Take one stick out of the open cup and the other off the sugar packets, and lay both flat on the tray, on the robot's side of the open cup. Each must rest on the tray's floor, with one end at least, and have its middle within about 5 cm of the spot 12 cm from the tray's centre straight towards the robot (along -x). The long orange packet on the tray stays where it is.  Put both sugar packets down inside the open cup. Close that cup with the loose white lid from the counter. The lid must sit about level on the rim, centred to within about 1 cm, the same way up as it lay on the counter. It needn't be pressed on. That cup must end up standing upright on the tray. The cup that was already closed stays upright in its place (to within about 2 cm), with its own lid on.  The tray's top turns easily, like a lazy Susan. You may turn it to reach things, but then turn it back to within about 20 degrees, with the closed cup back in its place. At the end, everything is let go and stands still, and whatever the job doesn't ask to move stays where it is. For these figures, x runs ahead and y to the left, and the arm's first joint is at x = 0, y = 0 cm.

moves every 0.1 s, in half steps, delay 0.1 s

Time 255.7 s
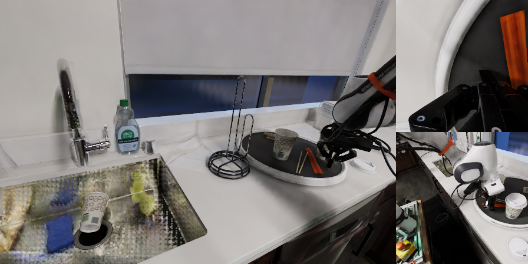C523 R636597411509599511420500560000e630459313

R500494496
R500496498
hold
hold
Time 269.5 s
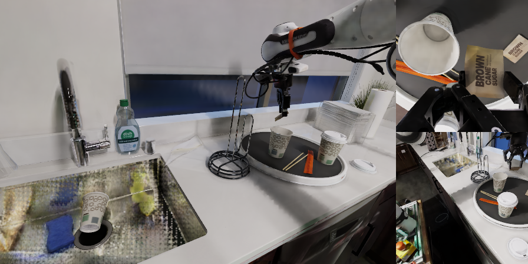C523 R597560450529596497514499599049e607489336

R489492398493468442490
R502500420496478458490
R513506437499486472490
R522498461499492488490
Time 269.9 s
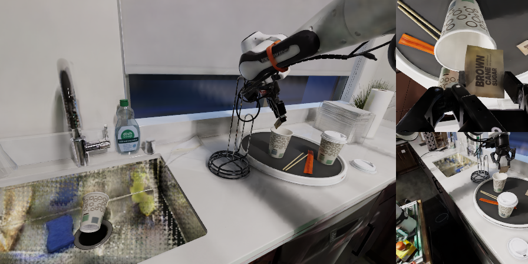C523 R590562439555584500499501600049e596486328

R500500500500500500490
R500500500500500500490
R492496504
R494494502
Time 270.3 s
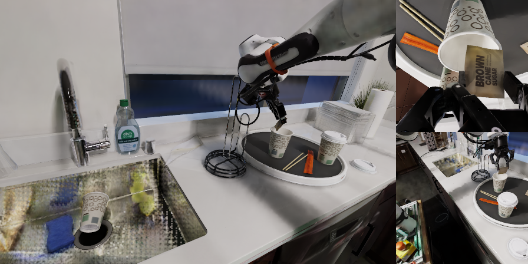C523 R591563438557582500499501600049e596486328

R494496502
R494496502
R506484504
R520474505
R524470505500490502490
R526466503500480502490
R516464497500458502490
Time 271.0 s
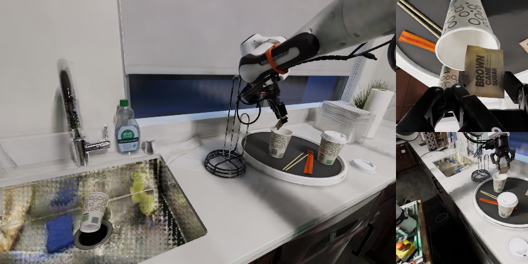C523 R593562439557582500499500600049e596485328

R511464489500440502490
R507466474500424500490
R502468460498414500490
R499478448496410500490
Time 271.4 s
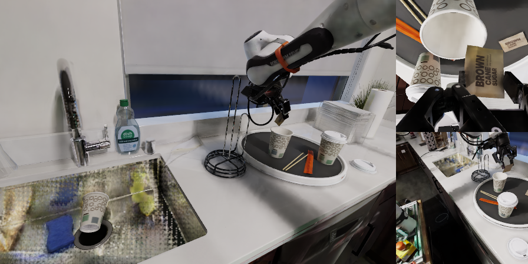C523 R593558444556581518472498596049e598478323

R499486442494408502490
R499496440494406502490
R499504438494406502490
R497508440496414502490
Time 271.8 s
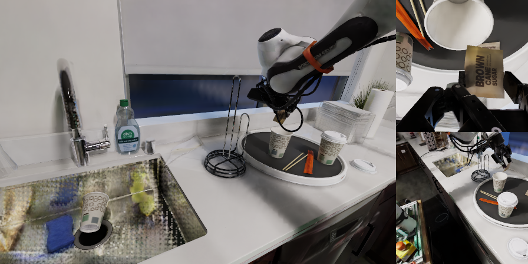C523 R592557444545580540435499576049e605466314

R499508442496422502490
R501512450496442502490
R502516456496458502490
R500510462498474502490
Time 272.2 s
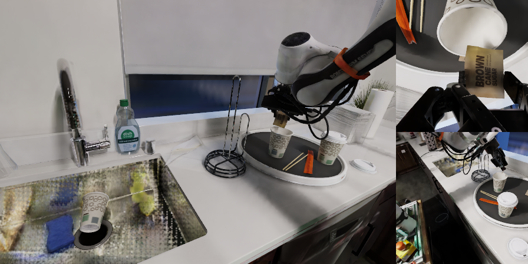C523 R592560441530580552414499550049e612460308

R498502468498482502490
R499494472498486502490
R501490474498488502490
R503488476500490502490
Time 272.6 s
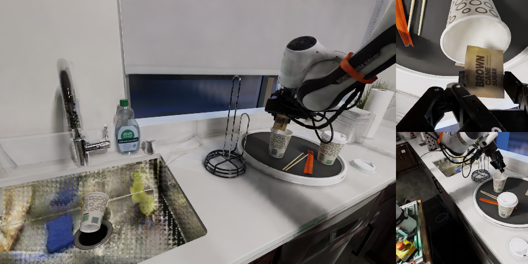C523 R592562439526581553411500545049e613459308

R503488476500492502490
R505490478500494502490
R505492482
R503496488
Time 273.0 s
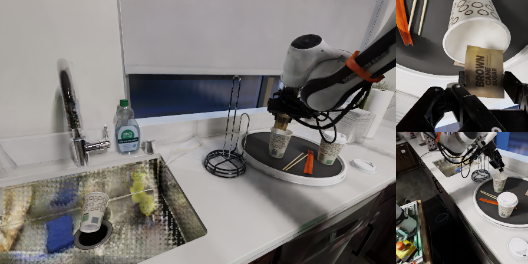C523 R592561437524581554410499543049e615458306

R502500496
hold
R498504504
R498504506
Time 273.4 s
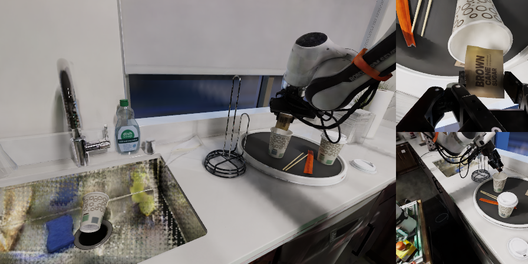C523 R592560436523581554409498542049e616457304

R498504506
R498504506
R498504506
R498504508
R500504508
R498502508
R498500508
R496498508
R498498506
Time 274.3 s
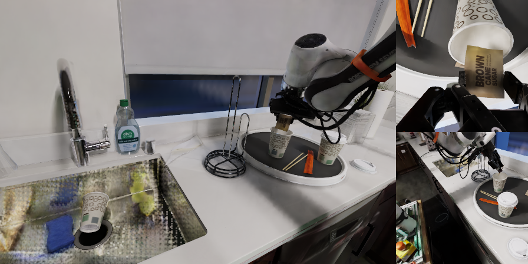C523 R592561436523581553409499542049e616457305

R498500504
hold
hold
hold
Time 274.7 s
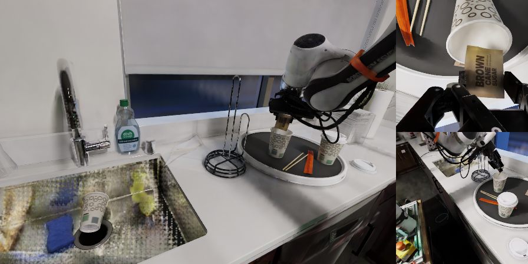C523 R592561437524581554409499542049e616457305

R502518498
R504534498
R504548496
R504554496
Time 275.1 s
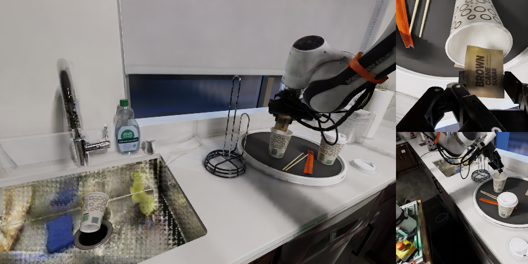C523 R592563437524581554409498542049e615458306

R504552496
R504546494
R506530496
R506514496
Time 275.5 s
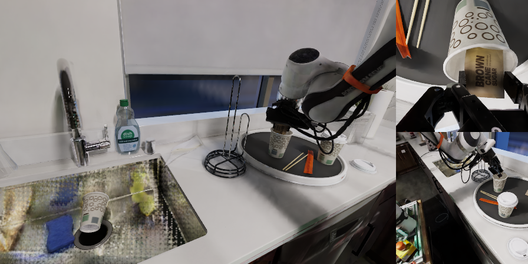C523 R591571437524581553409499542049e613460309

R508504496
R508496496
R508496496
R508496496
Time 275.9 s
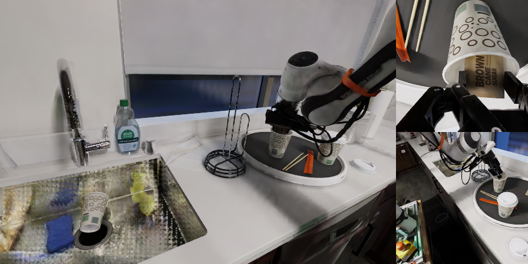C523 R591572437524581553409499542049e612461310

R506496496
R504498494
R500500492
R498500490
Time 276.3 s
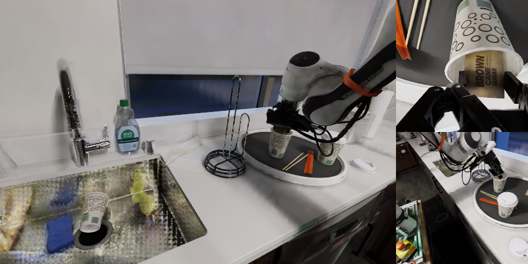C523 R593572437524581554409498542049e612461310

R498498490
R500498494
R502496496
R502496496
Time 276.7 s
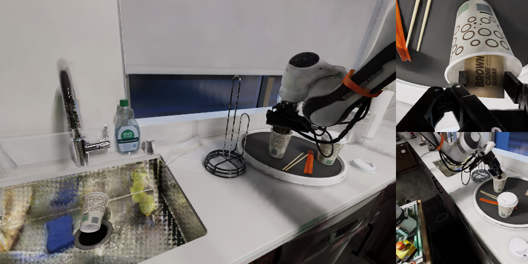C523 R592572437524581554409499542049e612461310

R502496498
R500496498
hold
hold
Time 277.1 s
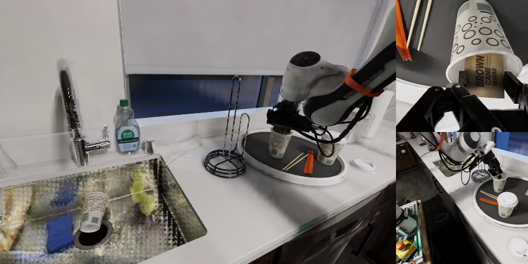C523 R592572436523581554409498542049e612461309

hold
hold
R500502500498500498514
R500502500498500498506
R500502500498500498506
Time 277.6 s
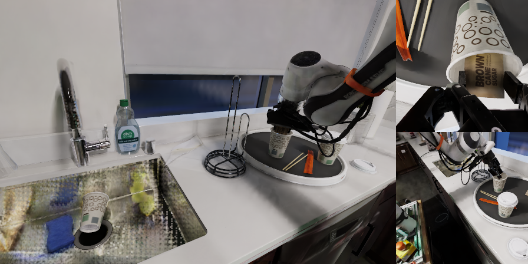C523 R592572436523581554409498542052e612460309

hold
hold
hold
hold
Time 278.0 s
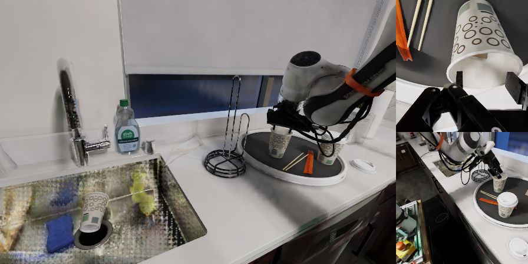C523 R592572436524581554409499542055e612460309

hold
hold
hold
R498480504
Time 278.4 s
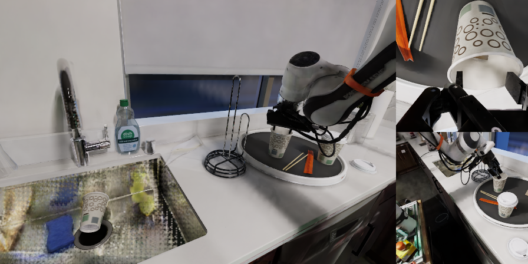C523 R592572436524581553409500542055e612460309

R498460504
R502450508498504502500
R506448508496510502500
R521460519490526506511
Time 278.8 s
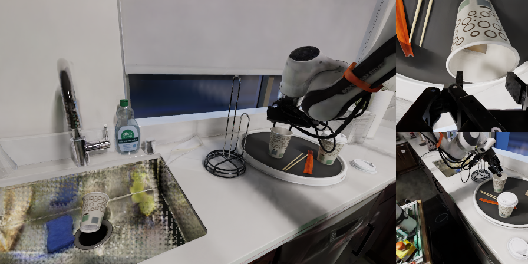C523 R592568436525582552410500543055e613460308

R530474531484538507512
R540488546479554513510
R543500564475566515500
R544516578475572519500
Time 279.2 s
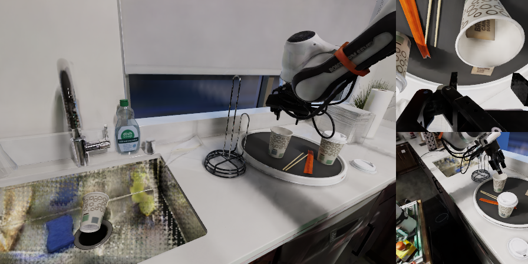C523 R597562437530587538421501561066e614460310

R540528588475576521500
R537540594477576525500
R535548596481578527500
R531556597488582531500
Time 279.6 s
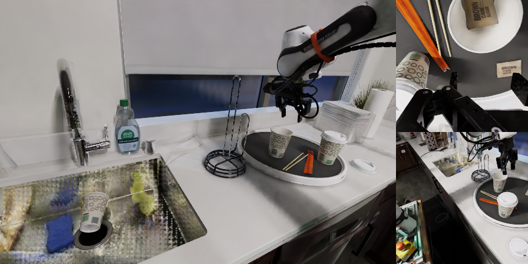C523 R604563444528595512448504586067e612470322

R529560595494584532500
R527566591498584532500
R526568587502584534500
R524570585506586534500
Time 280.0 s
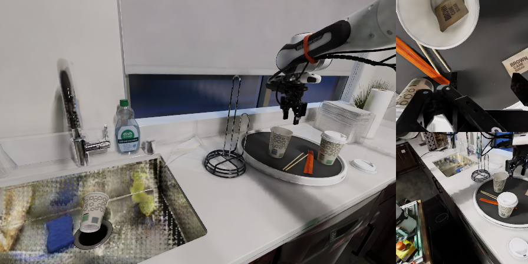C523 R608569453512599498485504599067e615484335

R524570583510586534500
R524570585512586531500
R522568589516588531500
R523568593517586529500
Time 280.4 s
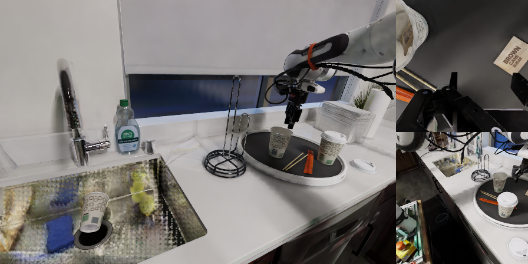C523 R611578462493600500524502597067e620493343

R523570593519582527500
R520572579517568521500
R517574565515554515500
R514574545508538510500
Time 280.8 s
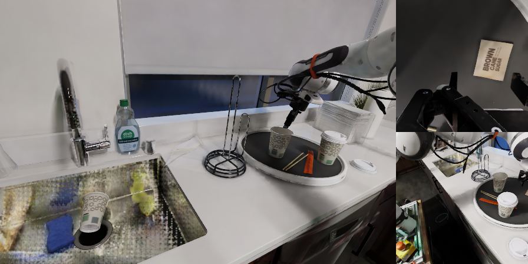C523 R613587472481597512556501583067e624499346

R514574531506524504500
R513554525504518502500
R513536523504514500500
R513520523504512500500
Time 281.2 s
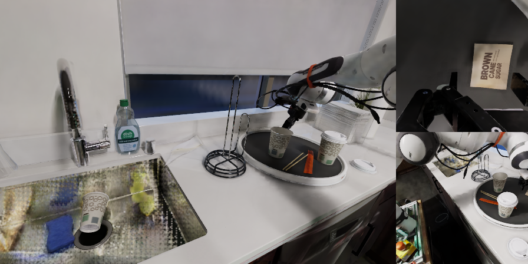C523 R613595474479597514562502578067e624503347

R515512523506512500500
R515512521504512500500
R515514519504512500500
R513514515504508500500
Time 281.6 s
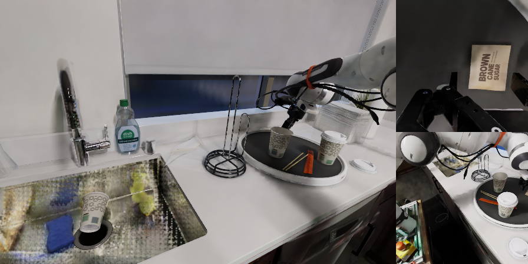C523 R613595475480597516564501577067e624504348

R509512514
R504508508
R500502504
hold
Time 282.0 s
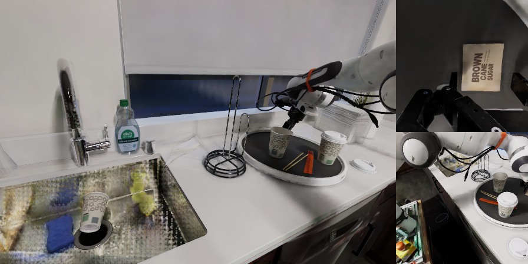C523 R615597476480596518566500575067e624506348

R498496500
R500496498
hold
R500500496
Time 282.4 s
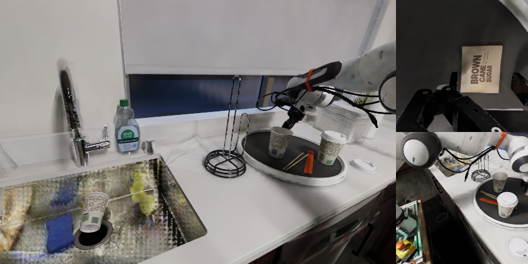C523 R614597477480596518566500575067e624507348

R500500496
R500500496
R500500496
R500500496
R500500496
R500500496
R500500496
R500500496
R500500496
R500500496
R500508498498496500500
R500516498498492500500
R500520500498492500500
R502520502500494500500
R504518504
R504514506
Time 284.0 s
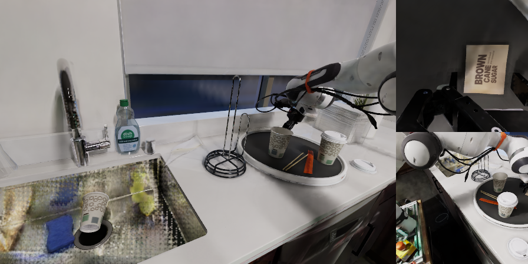C523 R614599476480597517565501576067e624507349

R504510508
R504506510
R504504510502496500467
R504504510502496500467
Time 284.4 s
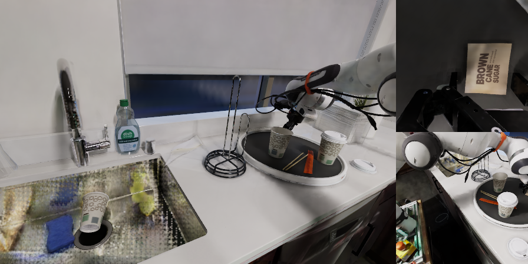C523 R614600476480597516565501576066e624508349

R504502510502496500469
R502504508502498500479
R500506506500498500483
R500506506500500500483
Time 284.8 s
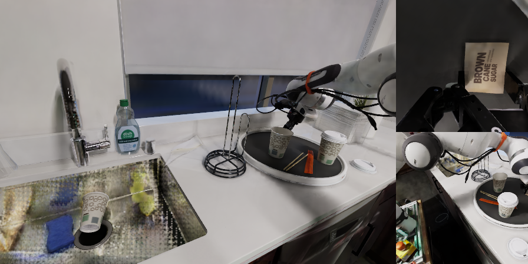C523 R614600476479596517564500577050e625508349

R502506504500500500484
R504506502
R504506500
R504506500
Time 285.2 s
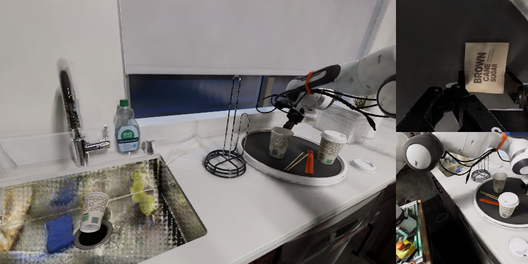C523 R614600477479596517563501577050e625509349

R504506500
R504506500
R504506500
R504506500
R504506500
R504506500
R504506500
R504506500
R504506500
R504486500
R504466500
R502438492498494496490
R497410482496486492490
R490390458491466480490
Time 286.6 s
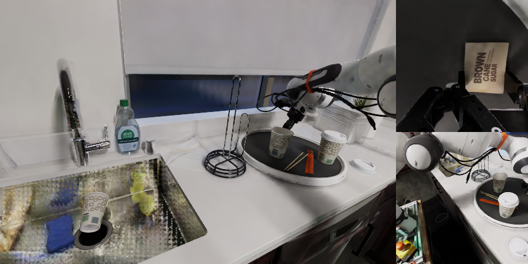C523 R614597478479596517562500578050e625508349

R487378437487450471490
R482378423486438463490
R480382417486432459490
R480388419486428455490
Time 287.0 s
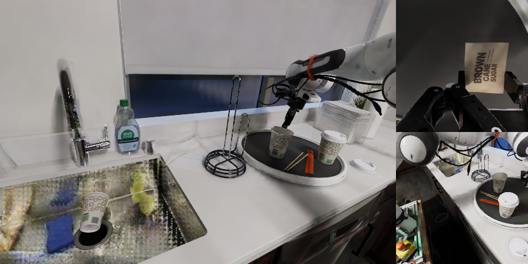C523 R612583472487599508540498591050e623503347

R482390421488426453490
R482396427490426452490
R484400429492424452490
R484414425495424450490
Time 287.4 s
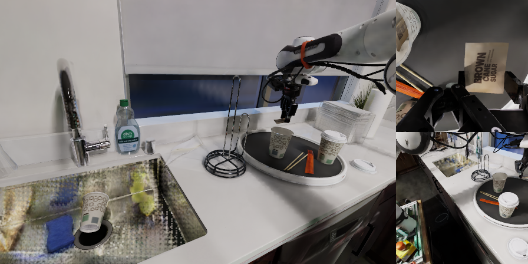C523 R607569464508600503502497600050e617495343

R486426419499426450490
R484444413505426450490
R481458405512424453490
R483474395516422457490
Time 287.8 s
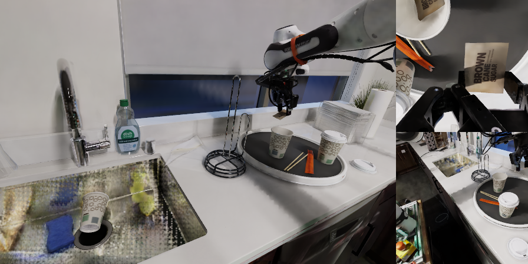C523 R602560460532594513464499593050e609485334

R484486385518422461490
R484494375522422467490
R481502369525420473490
R481508369525428481490
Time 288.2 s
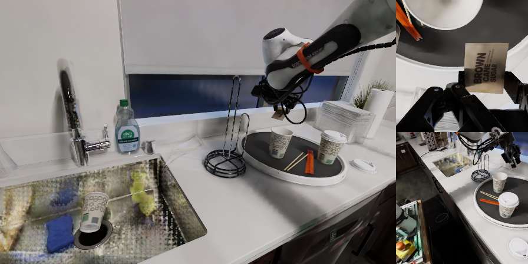C523 R596557454544580540431502572050e605471320

R481516369521434489490
R488524384514452497490
R493530402506466504490
R498522422500480506490
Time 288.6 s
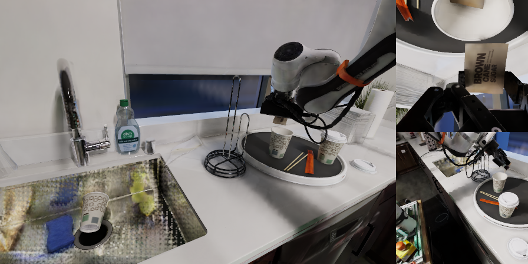C523 R593558444537569563412504547050e609461309

R499512440498490508490
R499504450498494508490
R498500456498496508490
R500500458498498508490
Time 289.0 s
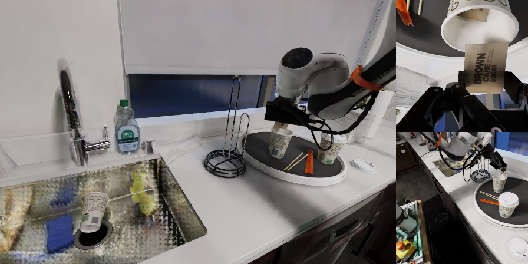C523 R593561441533568565410504542050e611459306

R502500458498498508490
R504500460498498506490
R506504466
R507508474
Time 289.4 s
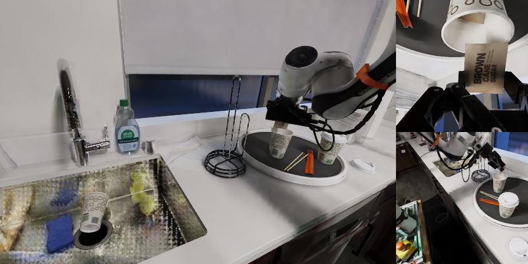C523 R592560438531569566409501541050e612458305

R505508486
R502508496
R500504504
R498502508
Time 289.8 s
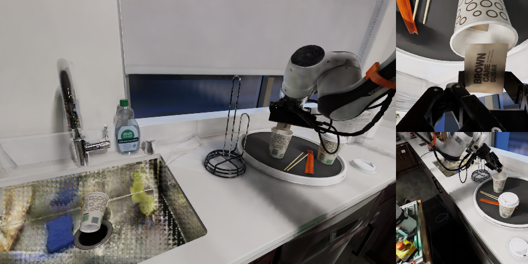C523 R593560435530570565409501541050e614457303

R498502508
R498502508
R498502508
R498502508
R498502508
R498502508
R498500508
R498500508
R500500506
hold
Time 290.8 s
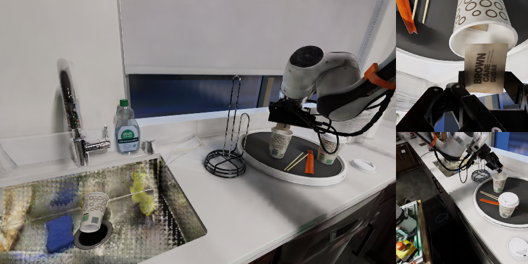C523 R593561436530570565409501541050e613457303

hold
hold
hold
R502516500
R504532500
